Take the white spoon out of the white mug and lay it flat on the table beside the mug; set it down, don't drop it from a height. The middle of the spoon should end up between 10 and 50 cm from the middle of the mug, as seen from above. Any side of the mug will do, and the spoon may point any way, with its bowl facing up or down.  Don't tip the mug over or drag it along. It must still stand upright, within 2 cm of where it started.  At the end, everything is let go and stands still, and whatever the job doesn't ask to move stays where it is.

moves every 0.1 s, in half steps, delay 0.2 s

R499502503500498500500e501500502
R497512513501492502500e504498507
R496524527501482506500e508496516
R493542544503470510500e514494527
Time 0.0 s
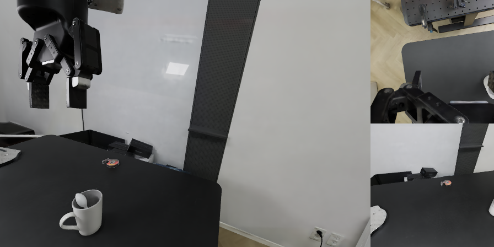C518 R458520300510595471409521536088e399444213

R488558560503460514500e517494538
R481574573505450518500e523492549
R478588583505442522500e526494559
R472598589506436524500e528494567
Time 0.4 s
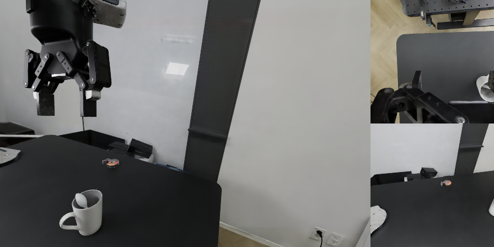C518 R458525306511596473404517523088e401443216

R467608593506430524500e529496573
R463614594508426525500e529498577
R460620593508422525500e529502582
R456624588510422524500e528506585
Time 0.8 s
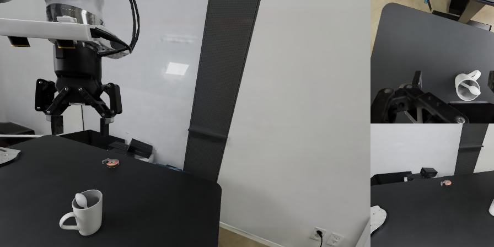C518 R454540319508597479401507491088e404442225

R455626582509420522500e525510588
R454628576510420520500e523514587
R454628569512422519500e521516588
R454624560513424516500e517520586
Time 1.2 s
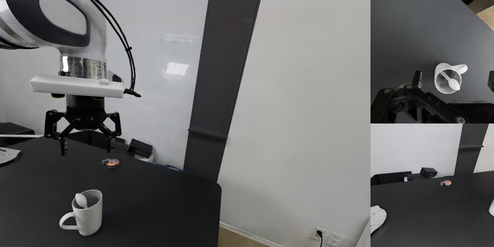C518 R447559332505599486412497452088e408443238

R455620552512426514500e515522582
R458612544512430510500e511524578
R460604536511436508500e508526572
R467594528510440506500e505526567
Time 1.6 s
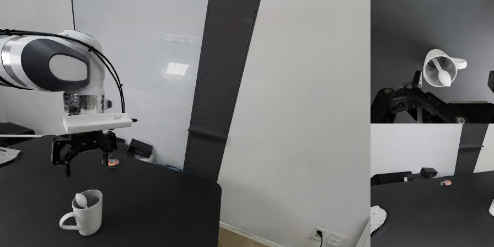C518 R440578340502600492437495422088e411446250

R474584520510446506500e503524559
R481572516509454504500e502522551
R486558512508462503500e501520540
R489544510507470501500e500516531
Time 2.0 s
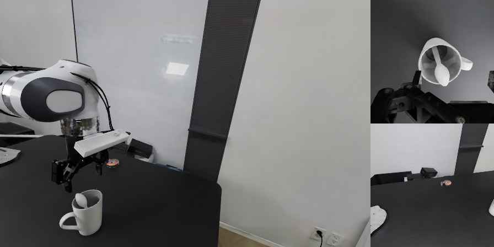C518 R434593344501600496464497407088e412450260

R495528507505480502500e498510519
R498512505505488502500e498504510
R500502504505494502500
R500498504
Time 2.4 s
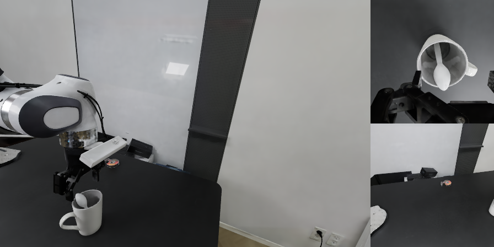C518 R433600344501600498477498403088e412452265

R500498504
hold
hold
hold
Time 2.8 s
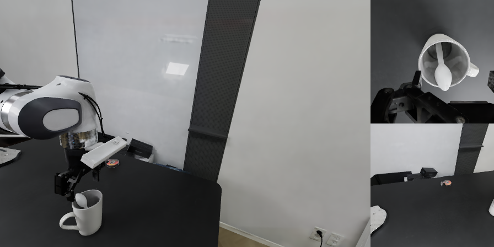C518 R433600345500600499479499402088e412452266

hold
hold
hold
hold
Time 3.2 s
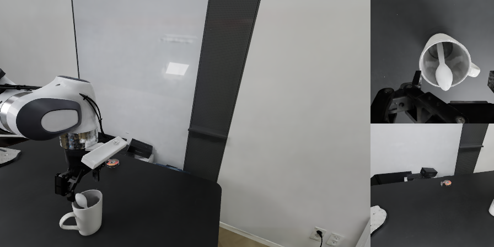C518 R433600345500600500479500402088e412452266

R500502500500502500460
R499508503500502500460
R498510505500502500460
R499516507498504501460
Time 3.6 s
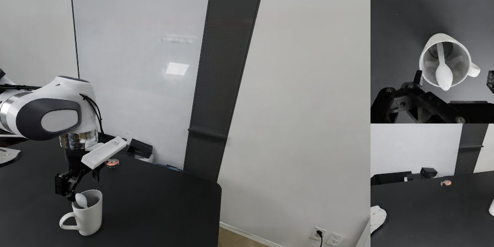C518 R433600345500600500479500402081e412452266

R498520510497504499465
R500522509497504499475
R500524513499504498484
R501526515500506500494
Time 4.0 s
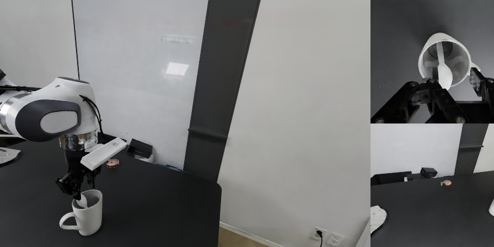C518 R432601345500600500479500402042e412453266

R501524515500506500500
R499524516500506500500
R499524516
R498522517
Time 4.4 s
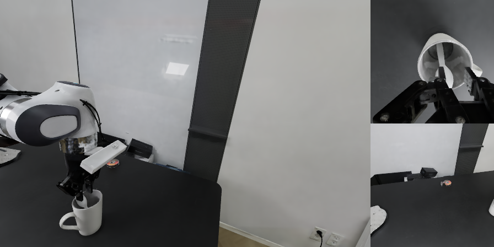C518 R432604345500600500478500402031e412454268

R498524517
R498526517
R497524515
R495526516
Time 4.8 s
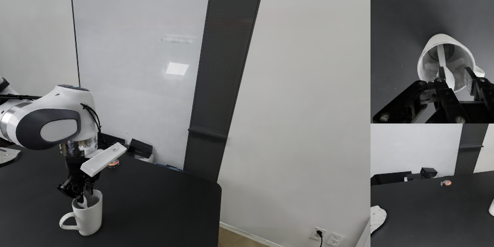C518 R432606345500600501478501402031e412455270

R495526516
R495524516
R493526517
R492526515
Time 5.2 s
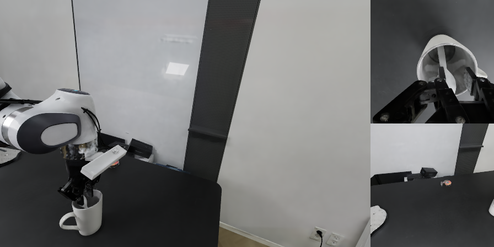C518 R432608345500600501478501403031e412456272

R492526515
R490526516
R490526516
R489524517
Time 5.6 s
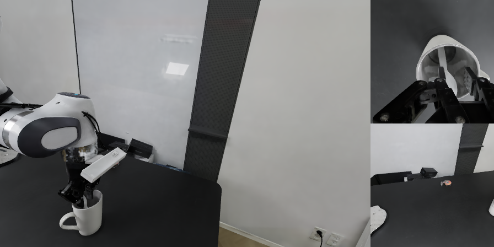C518 R432611345500600501478501403031e412457274

R489526517
R487526518
R488524515
R486526516
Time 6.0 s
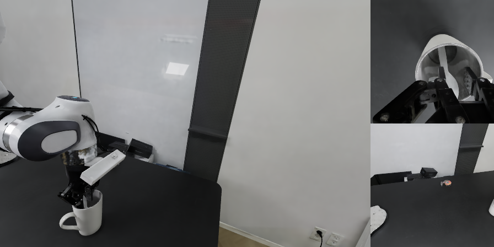C518 R432613346500600501478501402031e412458275

R485526515
R485524515
R487520514
R489516513498506501500
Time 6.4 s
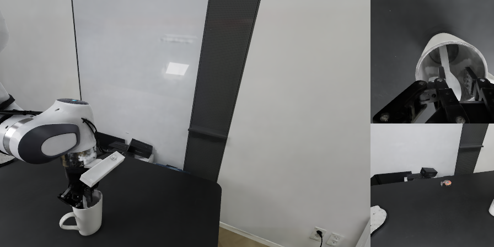C518 R431615346500600501478501402031e412460277

R489514513498506501500
R489512510498506501500
R491512509
R494508505
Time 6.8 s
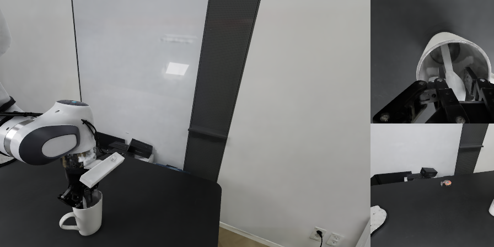C518 R430616347500600501477501403031e412460278

R497504504
R500502500
hold
hold
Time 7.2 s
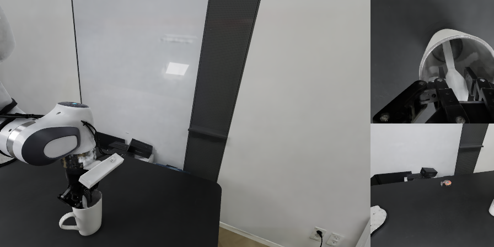C518 R429618348500600501476501403031e412462279

R501498497
R501498497
R501498497
R501498497
R501498497
R501498497
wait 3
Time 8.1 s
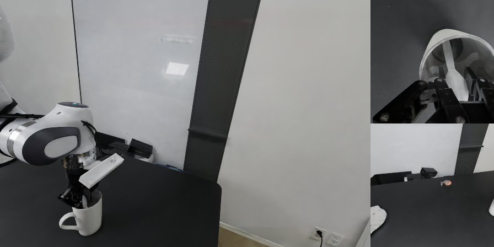C518 R429618348500600500476500403031e412462280

hold
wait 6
R500498500500500500469
R500498500500500500469
R500498500500500500470
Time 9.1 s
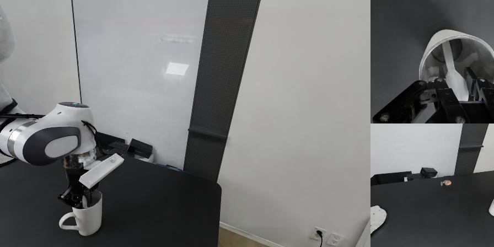C518 R429618348500600500476500403030e412462279

R500498500500500500470
R500498500500500500470
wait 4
R504492498502500508490
R507486496503500514490
R506466495504500516490
R504450495505498518490
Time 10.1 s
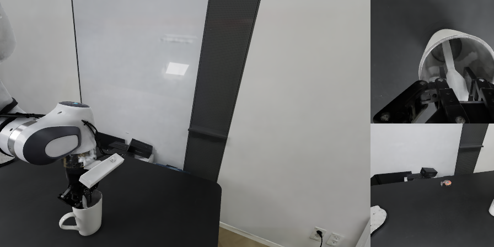C518 R429617348499600500475500403029e413461279

R493426499505496509490
R480410501503496501490
R459400503498496483490
R445398503494498467490
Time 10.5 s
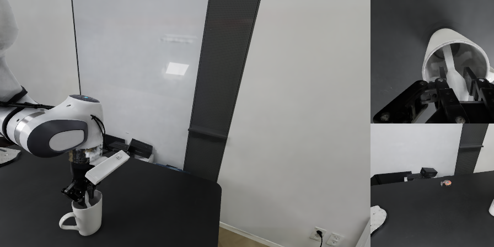C518 R431610348493600501475499403029e416458274

R430404504490500455490
R421410505490500451490
R419422508490500451490
R423430517490502451490
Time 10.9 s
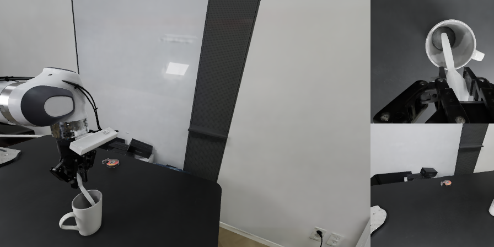C518 R424595349510599496477499403029e409452265

R448456518493502465490
R472482519497502481490
R494500514499502494490
R503510510
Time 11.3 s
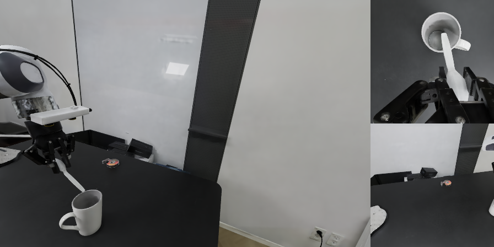C518 R413584350532594492476500403029e402449261

R501512511
R496514509
R492512511
R491512509
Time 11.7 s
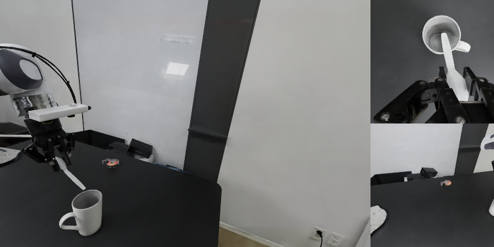C518 R414583350534594491475500403029e401450261

R493508508
R494504505
R497502504
hold
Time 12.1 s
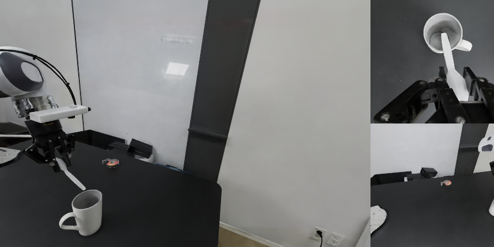C518 R413585351534593491476499403029e401450262

hold
hold
hold
hold
R474508502497500490490
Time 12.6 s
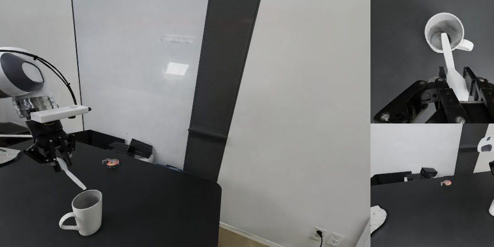C518 R413585352534593491476500403029e400451263

R452514507495500482490
R431528511492500471490
R423538517490500463490
R428542522490500463490
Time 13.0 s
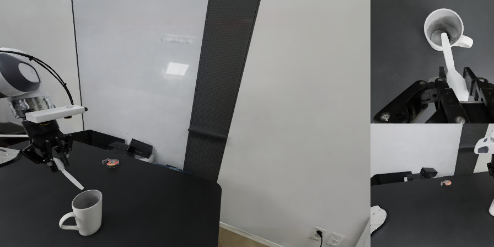C518 R409586352537592491476500403029e398452265

R437554526491500462490
R447560528491500462490
R451562527491500462490
R456570527491500462490
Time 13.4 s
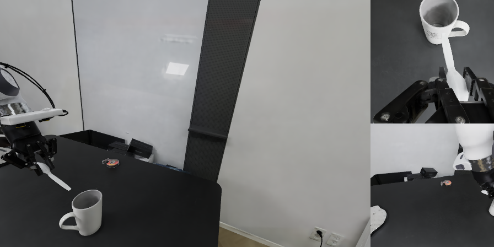C518 R396592353552585487476500403029e390458273

R457576526492500463490
R459580526493502465490
R465586525494502471490
R473590525497502477490
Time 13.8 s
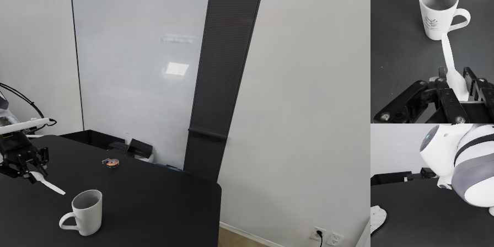C518 R388603354564575484476499403029e380470283

R479588524496500479490
R489588522498500483490
R492586520500500487490
R498578517499500489490
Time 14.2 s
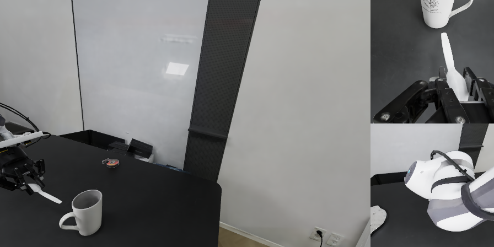C518 R383617355570569482476499403029e372485291

R501566515500500491490
R505554513500500491490
R506544512501500493490
R506534511501500493490
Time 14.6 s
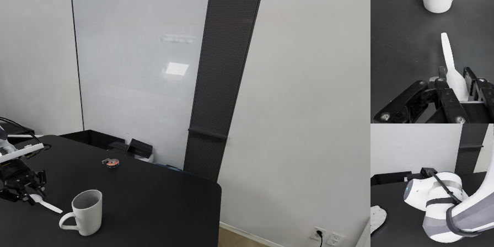C518 R381629356572566481476498403029e369496295

R506524511502500495490
R505518509
R506516508
R507518505
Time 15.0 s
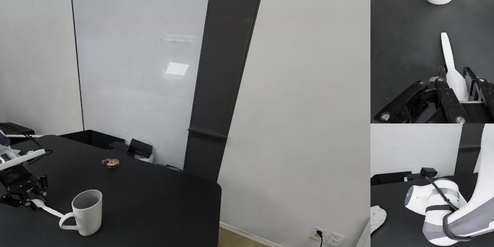C518 R382635357573566481476498403029e368501296

R509522504
R509524504
R509522504
R507516505
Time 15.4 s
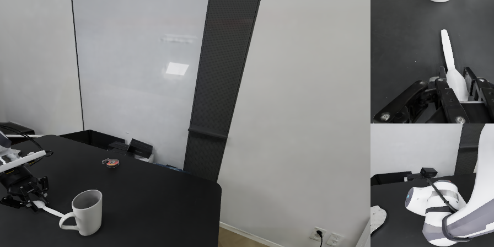C518 R382637357573565481476499403029e368503297

R505512506
R504508507
R503508505
R503506505
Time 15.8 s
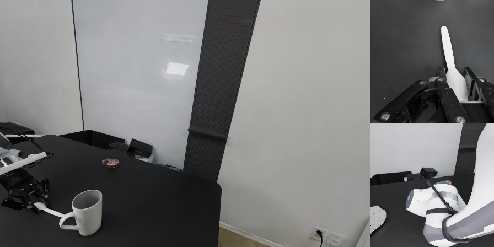C518 R382638357573565480475499403029e367505297

R502504504
hold
hold
R500502500500500500540
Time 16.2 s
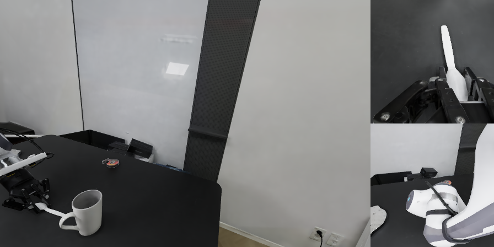C518 R383639357574564481476500403029e367505297

R502500499500500500540
R502500499500500500540
R500500500500500500540
R492480502500500500540
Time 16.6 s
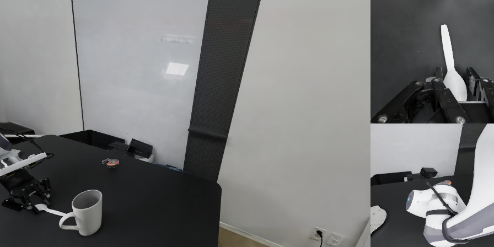C518 R383639357574564481476500403042e367506297

R484460504500500500533
R474420507502500504524
R468380503501500506514
R469346496501502520505
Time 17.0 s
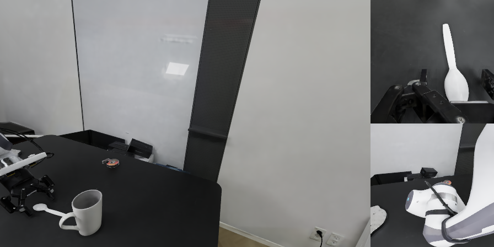C518 R382638359574565482476501403078e367504297

R472326485502502530500
R487364471498502526500
R498412461495502521500
R504460455492500515500
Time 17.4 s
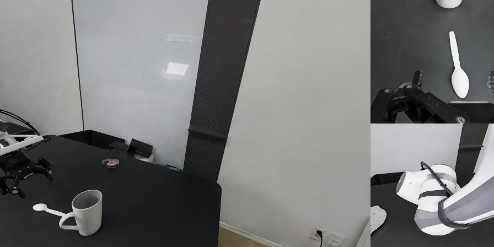C518 R376621364570570486476505403088e369494294

R504492455490500512500
R502500461491500509500
R500498469491500509500
R500490478493500508500
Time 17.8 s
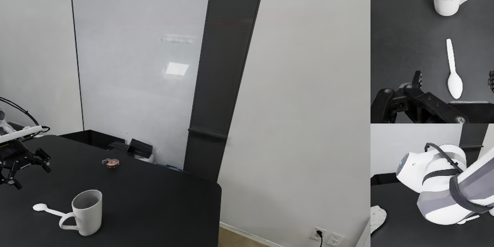C518 R377614362567573487476504403088e372484291

R500486487496500505500
R499488494
R499494498
hold
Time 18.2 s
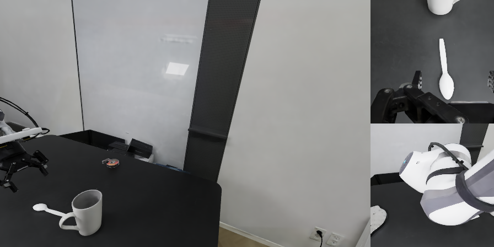C518 R377613359564575484476500403088e373482290

R500504500
R501506502
R499504503
R500504504
